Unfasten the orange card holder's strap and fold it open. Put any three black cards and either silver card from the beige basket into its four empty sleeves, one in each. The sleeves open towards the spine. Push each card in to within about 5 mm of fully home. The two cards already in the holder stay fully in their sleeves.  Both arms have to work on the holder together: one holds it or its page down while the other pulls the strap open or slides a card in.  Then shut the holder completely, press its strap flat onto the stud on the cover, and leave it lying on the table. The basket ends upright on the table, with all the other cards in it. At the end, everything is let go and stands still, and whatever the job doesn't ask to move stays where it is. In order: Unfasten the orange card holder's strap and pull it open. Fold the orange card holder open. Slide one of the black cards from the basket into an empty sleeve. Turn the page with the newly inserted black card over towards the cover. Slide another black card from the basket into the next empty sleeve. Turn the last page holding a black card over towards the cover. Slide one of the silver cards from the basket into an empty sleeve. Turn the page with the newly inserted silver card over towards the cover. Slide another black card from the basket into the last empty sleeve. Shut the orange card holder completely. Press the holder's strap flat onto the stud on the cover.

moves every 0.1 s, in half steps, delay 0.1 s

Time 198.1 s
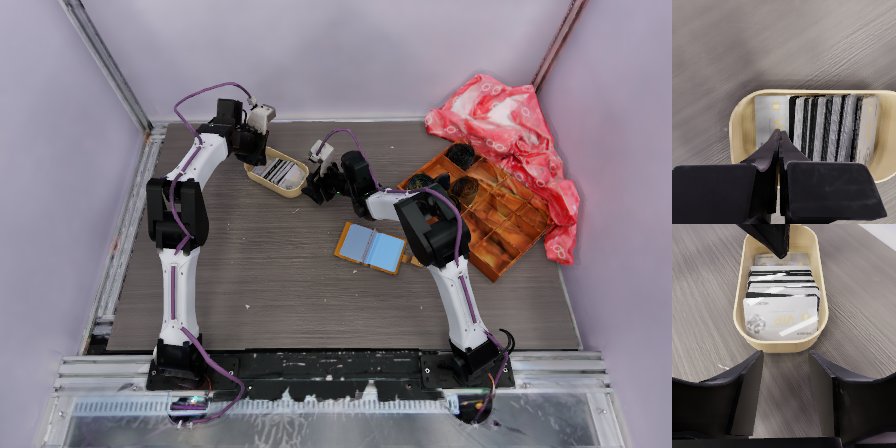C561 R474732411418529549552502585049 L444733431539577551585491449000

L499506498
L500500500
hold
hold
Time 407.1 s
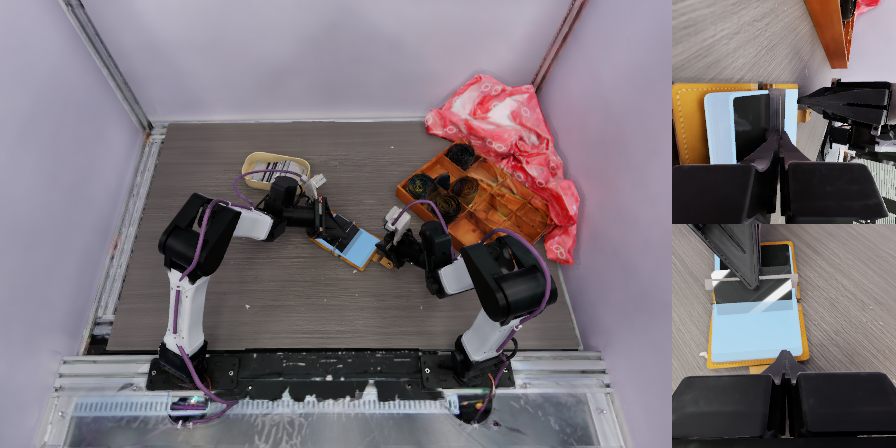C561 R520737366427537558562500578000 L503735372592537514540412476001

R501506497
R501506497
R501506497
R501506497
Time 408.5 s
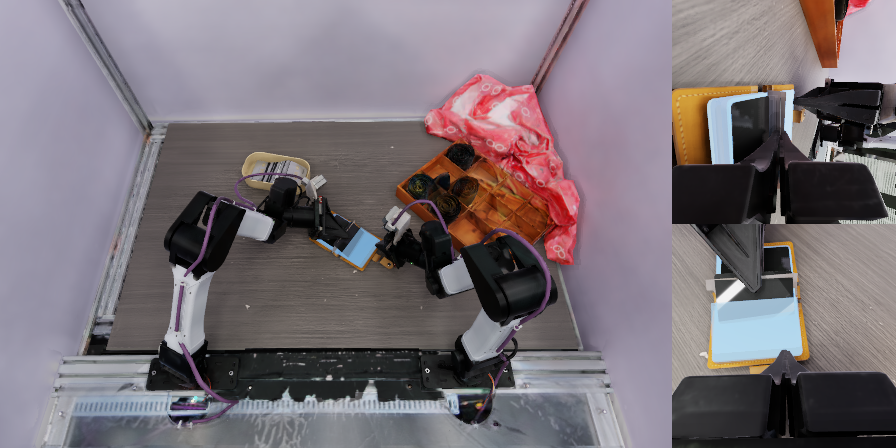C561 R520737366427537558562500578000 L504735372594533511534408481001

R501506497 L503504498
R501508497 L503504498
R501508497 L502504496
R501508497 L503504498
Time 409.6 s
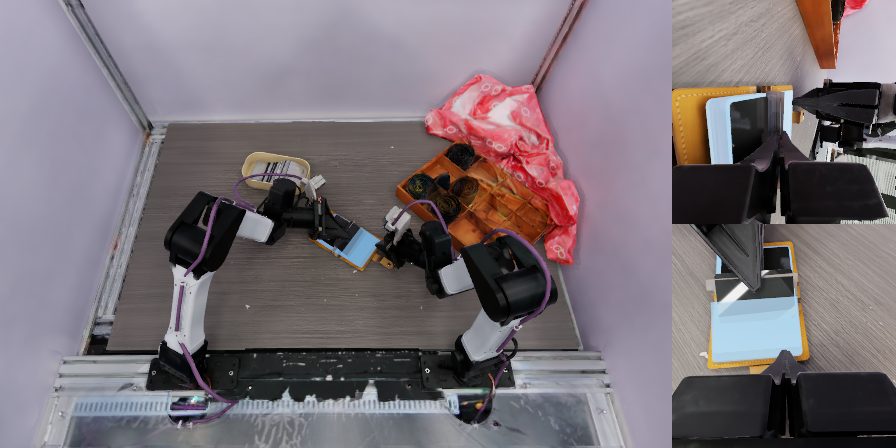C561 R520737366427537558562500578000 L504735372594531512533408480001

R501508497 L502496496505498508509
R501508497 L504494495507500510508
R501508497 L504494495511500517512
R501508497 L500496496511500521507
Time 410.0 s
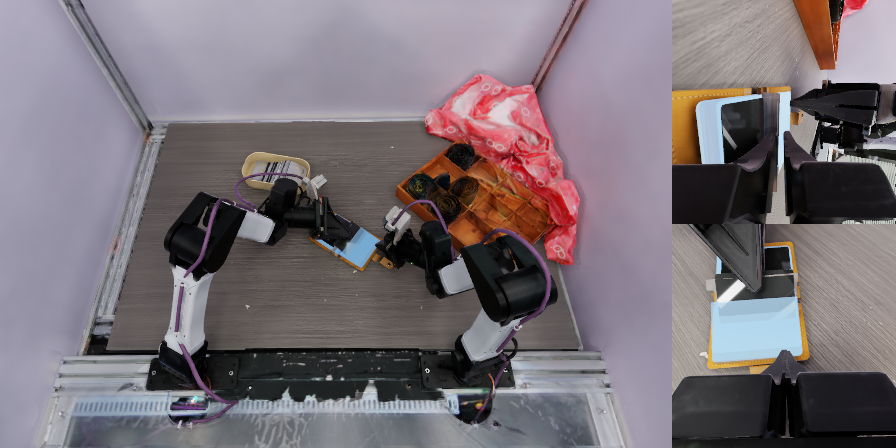C561 R520737366427537558562500578000 L506734371594532513534409478009

R501508497 L491496501514498525510
R501508497 L488496500515498526506
R501508497 L488494500515498526509
R501508497 L488492500515498526506
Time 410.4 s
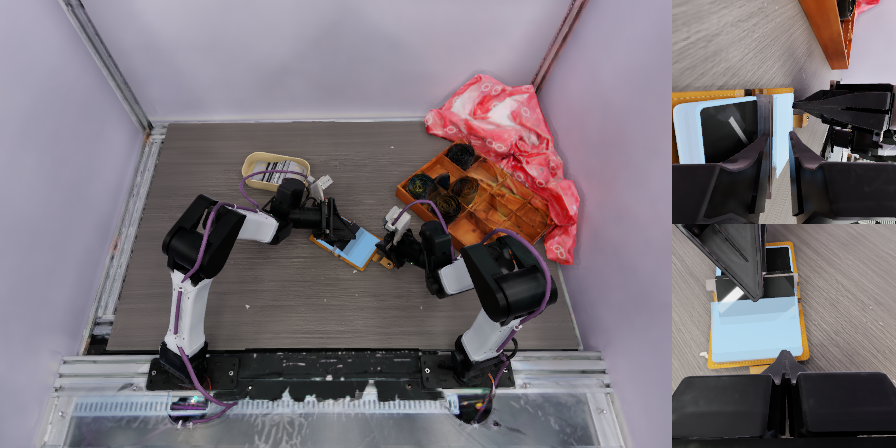C561 R520737366427537558562500578000 L507735370590540516543414472019

R501508497 L488490500515500526509
R501508497 L487490501515500526506
R501506497 L487490501515500526508
R501508497 L487490501517498527505
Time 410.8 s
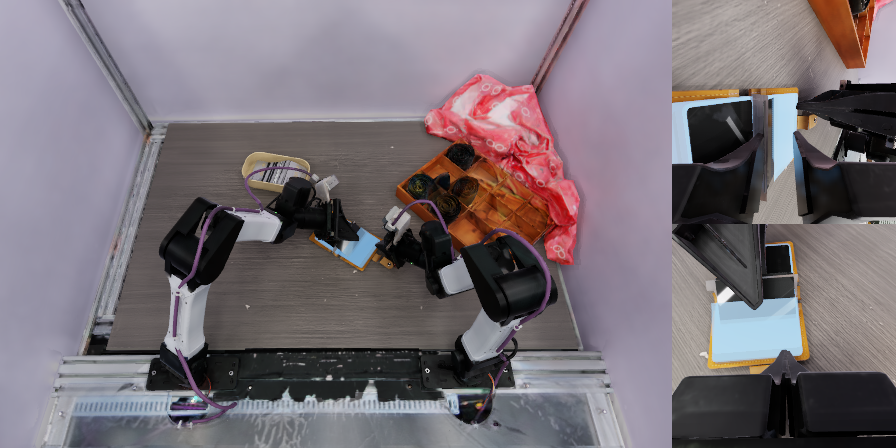C561 R520737366427537558562500578000 L508735370586548518551421467028

R501508497 L487488501517498527508
R501506497 L485490503519498529506
R501506497 L485490503517498530508
R501506497 L484494501517498530500
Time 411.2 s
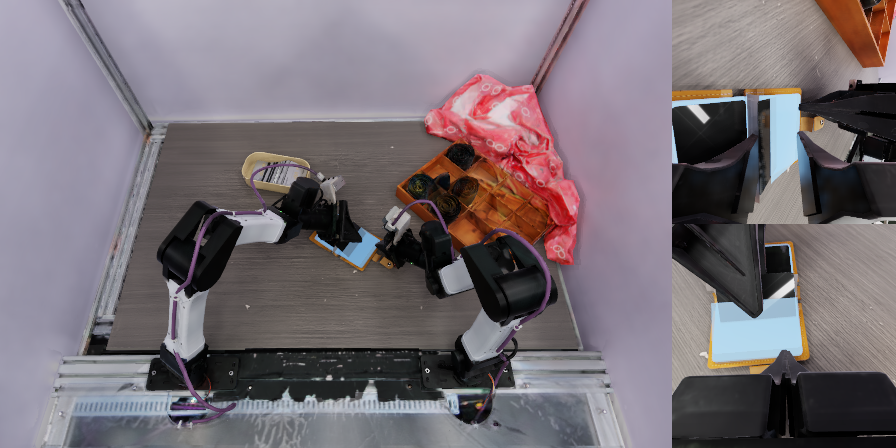C561 R520737366427537558562500578000 L509735369581555523559430460037

R501506497 L486494500517498530506
R501508497 L486496500517500530500
R501506497 L482496502512500526500
R501506497 L479496501506500517500
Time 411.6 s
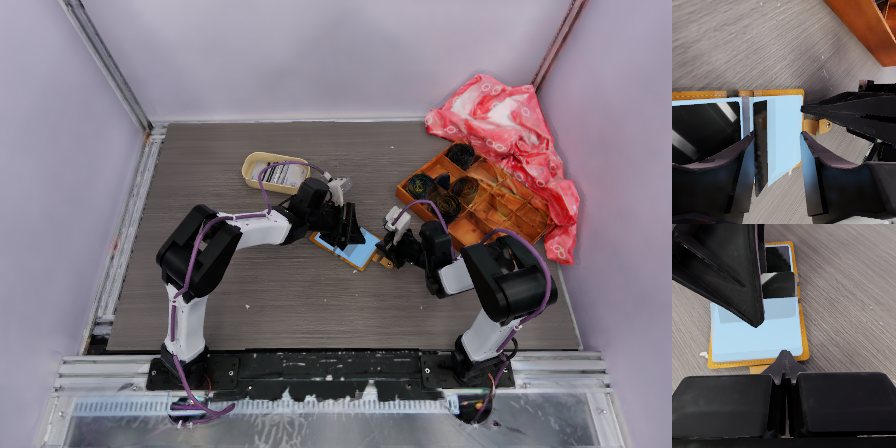C561 R520737366427537558562500578000 L510735369574561528566440455042

R501506497 L478496502503498512500
R501506497 L477494501501498509500
R501506497 L477494501500500507500
R501506497 L477494501500500507500
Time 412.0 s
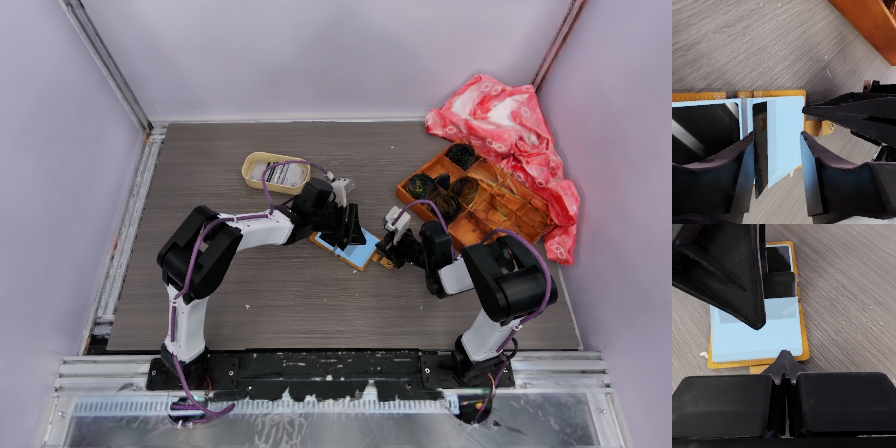C561 R520737366427537558562500578000 L510735369573562528567442454042

R501506497 L478494500497500507500
R501506497 L481494500497498507500
R501506497 L487494501
R501506497 L495492503
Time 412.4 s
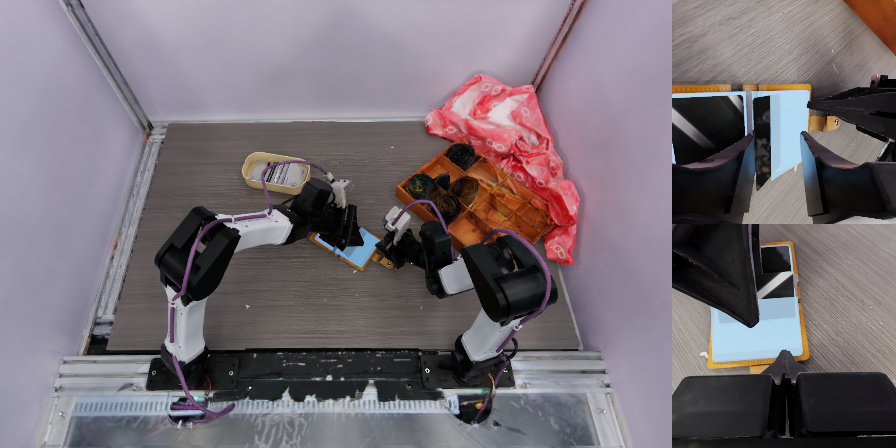C561 R520737366427537558562500578000 L508736368570565528569445454042

R501506497 L498492504
R501506497 L502490506
R501506497 L502490506
R501506497 L502490506
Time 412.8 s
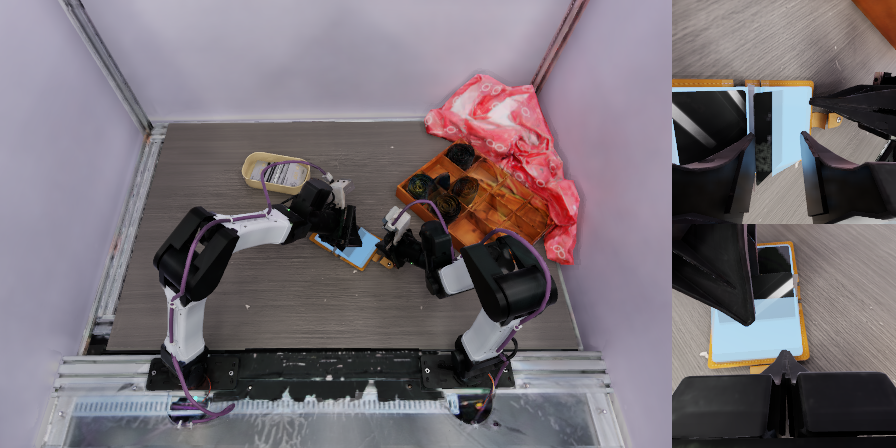C561 R520737366427537558562500578000 L507736367570566528570445454042

R501506497 L504492507
R501506497 L504492507
R501506497 L504492507
R501506497 L504492507
R501506497 L504492507
R501506497 L504492507
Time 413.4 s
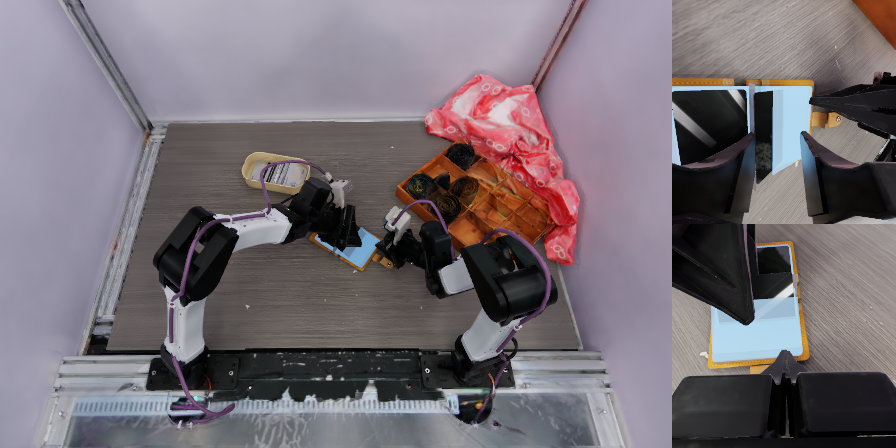C561 R520737366427537558562500578000 L507735368570566527570444455042

R501506497 L504492507
R501508497 L505492504
R501506497 L505494504
R501506497 L505494504
R501506497 L505494504
R501506497 L507496503507500503500
R501506497 L508498502510500508500
R501506497 L508500502513500513500
R501506497 L508504497515502516500
R501506497 L506508491515502519500
R501506497 L506512487514504522500
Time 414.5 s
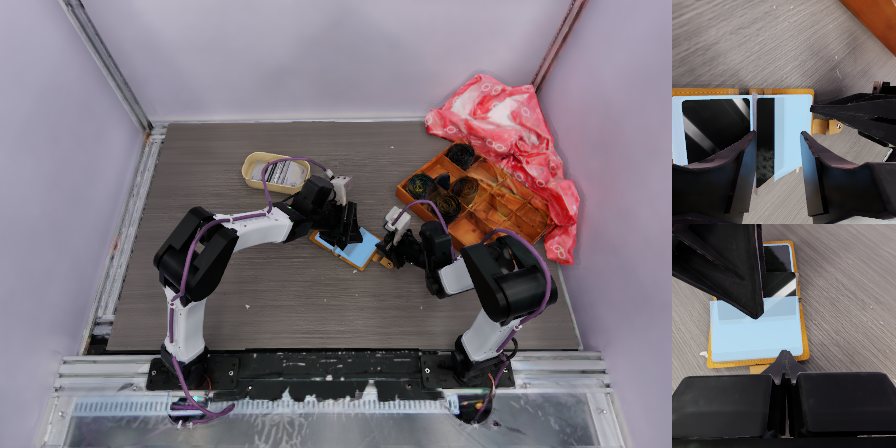C561 R520737366427537558562500578000 L508735370567567533573450453042

R501506497 L505512485512504523500
R501506497 L505512485514504525500
R501506497 L506512484512504523500
R501506497 L505514482511504521500
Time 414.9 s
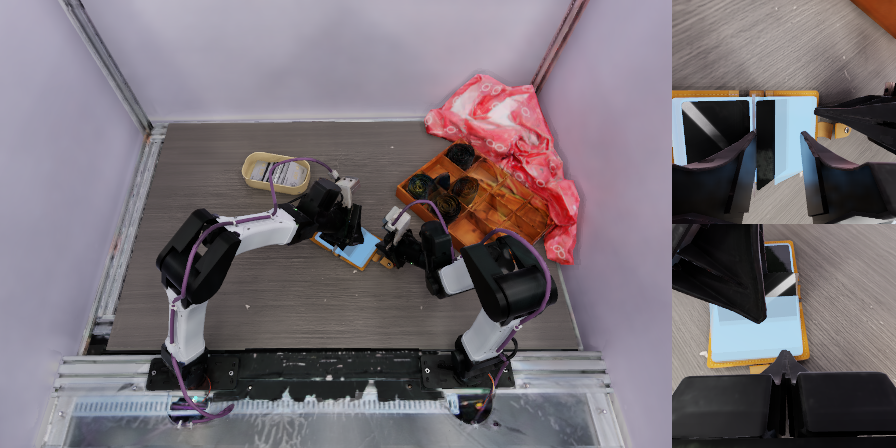C561 R520737366427537558562500578000 L508735370561570537576459450042

R501506497 L505514482510504520500
R501506497 L504516481508504519500
R501506497 L504514481506504517500
R501506497 L506514480505504516500
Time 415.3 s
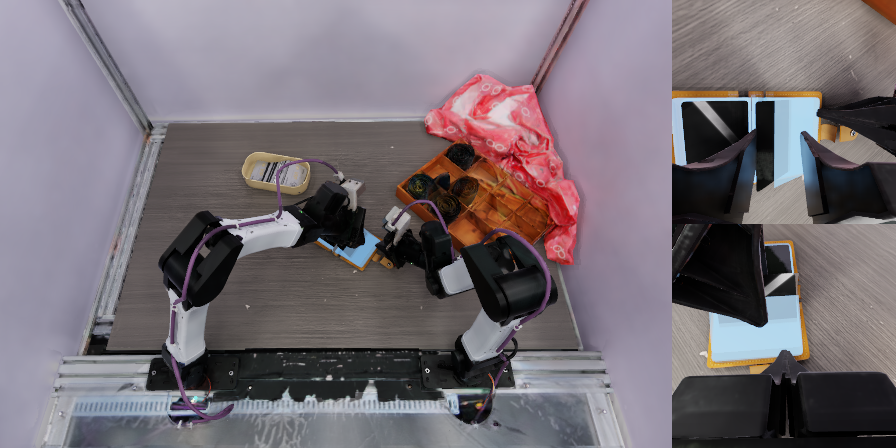C561 R520737366427537558562500578000 L509736370557571541579467448042

R501506497 L506516480505504516500
R501506497 L506516480504504514500
R501506497 L504516481501504513500
R501506497 L504516481499506510500
